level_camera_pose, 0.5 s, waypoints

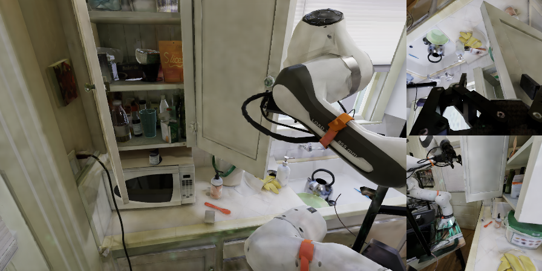R 264 222 638, 12 79 60, -93 -11 34, 88. Camera 824, 0 41 91, 100 0 0
R566555410512579560407489534088

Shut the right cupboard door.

R586557438516582555411488544088
